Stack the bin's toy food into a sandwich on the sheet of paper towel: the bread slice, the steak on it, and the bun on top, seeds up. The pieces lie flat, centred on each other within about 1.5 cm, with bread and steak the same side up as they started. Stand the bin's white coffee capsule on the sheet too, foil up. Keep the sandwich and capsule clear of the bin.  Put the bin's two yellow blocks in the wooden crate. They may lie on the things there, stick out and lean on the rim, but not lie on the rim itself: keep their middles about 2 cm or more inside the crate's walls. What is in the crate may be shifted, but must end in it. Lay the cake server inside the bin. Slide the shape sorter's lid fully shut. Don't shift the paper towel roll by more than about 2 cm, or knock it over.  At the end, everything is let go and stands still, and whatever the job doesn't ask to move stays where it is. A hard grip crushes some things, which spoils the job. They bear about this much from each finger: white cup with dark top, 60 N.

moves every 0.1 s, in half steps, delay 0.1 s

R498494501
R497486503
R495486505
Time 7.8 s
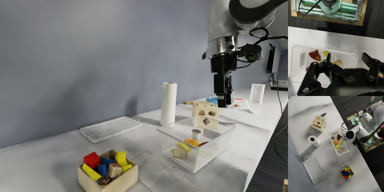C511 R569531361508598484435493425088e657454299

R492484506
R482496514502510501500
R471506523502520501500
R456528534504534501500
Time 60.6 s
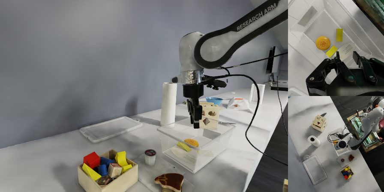C511 R556557384514599498490499401044e636447319

R564542500493502496500
R544542499
R529540499
R520540501499498502500
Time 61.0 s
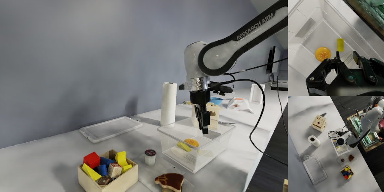C511 R565563385517598493486496401044e636447319

R516538502
R514534504
R511528505
R509526504
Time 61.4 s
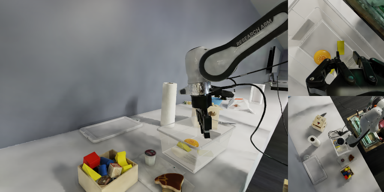C511 R567567384518598493486495401044e635447320

R507526504
R507526504
R505526503
R505522503
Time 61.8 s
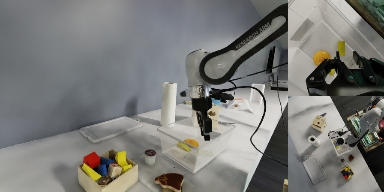C511 R567569385518598493486495401044e634446321

R505516503
R505512503
R505510503
R505508503
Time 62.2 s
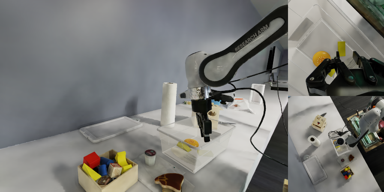C511 R567571385518598492486495401044e634446322

R505508503
R505506503
R504504501
hold
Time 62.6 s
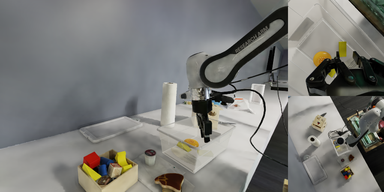C511 R568572385517598493487495401044e634446321

R499498496
R499496496
R499496496
R499496498
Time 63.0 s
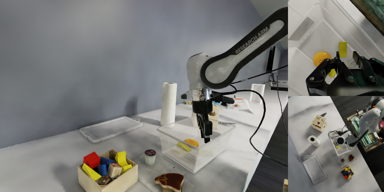C511 R568572385517598493488495401044e634446321

R501496498
hold
hold
hold
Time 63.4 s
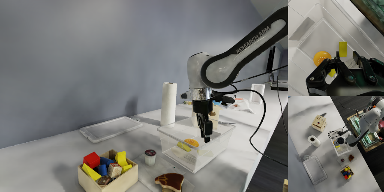C511 R568572385516598494488496401044e634446321

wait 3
R499524498
R499544496
R499558498
R496550499
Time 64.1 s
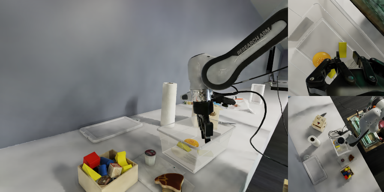C511 R568574385516598494488496401044e634446321

R495548503
R492542506
R492540506
R494538507
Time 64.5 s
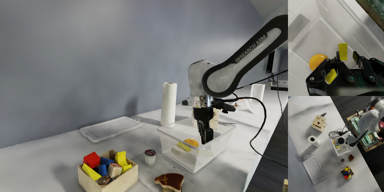C511 R568580384516598493488495401044e631446324

R495532505
R495530505
R494528507
R494528507
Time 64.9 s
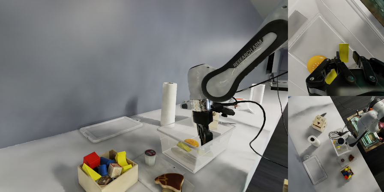C511 R568583384516598493488495401044e629447326

R494528507
R496524507
R496518507
R496514507
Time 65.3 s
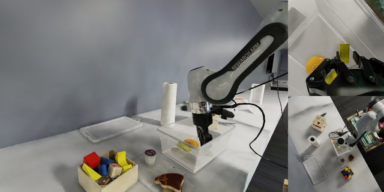C511 R568585384516598492488494401044e628447327

R496510507
R494510507
R494510507
R497510505501500498460
R497506505501500496460
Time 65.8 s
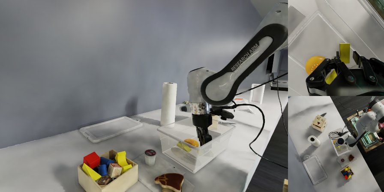C511 R568586384516599493488494401043e627447327

R498504506501500498460
R497500505501500498468
R499500504501500498472
R499498502501500498472
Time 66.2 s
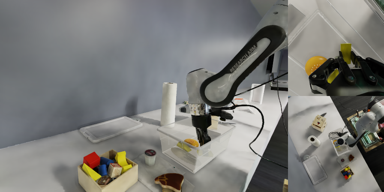C511 R568587385516598493487495401028e626447328

R500498500500500500472
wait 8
R500470500
R500440500
R494404498500494500490
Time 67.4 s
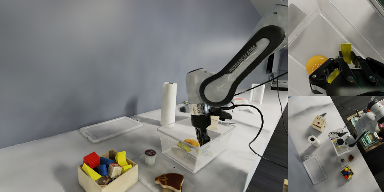C511 R567586385517598493487495401028e626447328

R486378496499488502490
R471372486501478504490
R459378477503472505490
R435392462500466506490
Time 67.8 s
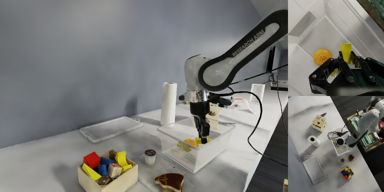C511 R565572386517598495492497400028e632446323

R419404454500462506490
R412426450498462506490
R409442451499464504490
R413456452497466503490
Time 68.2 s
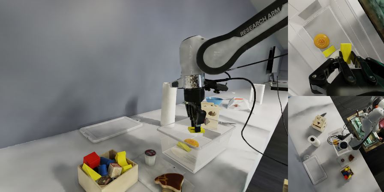C511 R553558381514599501510500400028e636447319

R433470464496474501490
R429478465494474500490
R423484463494472500490
R412484458493470502490
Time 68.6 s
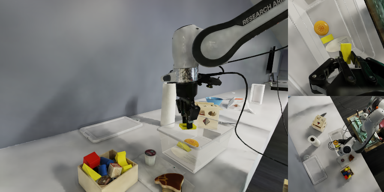C511 R543553376512599505523502403028e634447319

R423488461494474500490
R421488461495474503490
R417488462495472503490
R409486460495470503490
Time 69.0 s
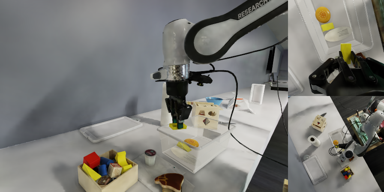C511 R532551371510599506535503406028e629447321

R422488467495474503490
R418490466495474503490
R414490465495472503490
R405488461497470503490
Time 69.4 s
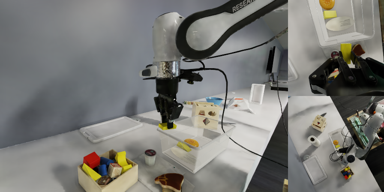C511 R521549366507600507546503411028e624447323

R419490469498474501490
R415490468498474501490
R415490469499472502490
R407488467499468502490
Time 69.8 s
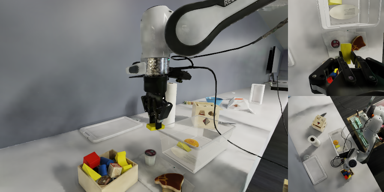C511 R510548361504600507556503417028e618448326

R420490473499472502490
R416490472499472502490
R414490471499470502490
R405490467499468502490
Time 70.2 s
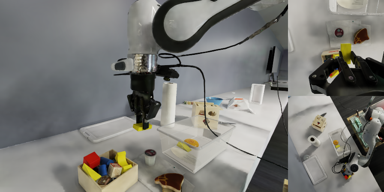C511 R498546356501600507566505425028e612449328

R421492471498474499490
R417502470498472499490
R415508469498470499490
R432508476498476499490
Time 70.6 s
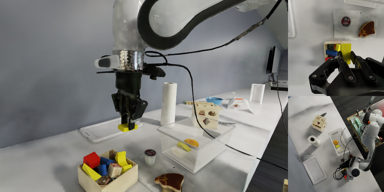C511 R487545351498600507575506434028e605452330

R436518477500478500490
R441526480500478500490
R447536482499476502490
R451542483499478502490
